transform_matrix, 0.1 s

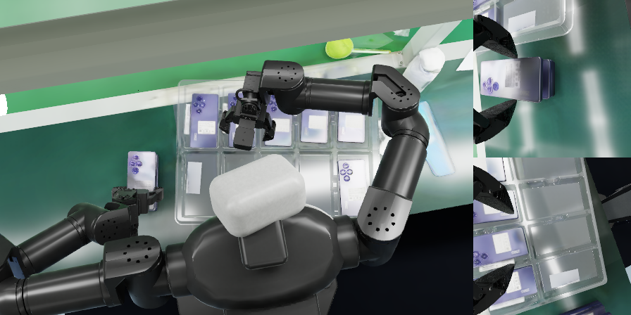R 324 -31 93, -25 11 -96, 36 93 1, 92. L 236 281 56, 34 -5 -94, 18 98 1, 78. Camera 11 47 1700, 16 -3 -99, -17 -99 0
right matrix: -0.898 0.364 -0.248 0.324 0.348 0.931 0.109 -0.031 0.271 0.011 -0.963 0.093; gripper: 0.092
left matrix: -0.922 0.175 0.345 0.236 0.169 0.984 -0.048 0.281 -0.348 0.014 -0.938 0.056; gripper: 0.078

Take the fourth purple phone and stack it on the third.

right matrix: -0.940 0.265 -0.215 0.317 0.266 0.964 0.024 -0.134 0.214 -0.035 -0.976 0.061
left matrix: -0.923 0.174 0.343 0.236 0.168 0.985 -0.048 0.281 -0.346 0.013 -0.938 0.056; gripper: 0.065
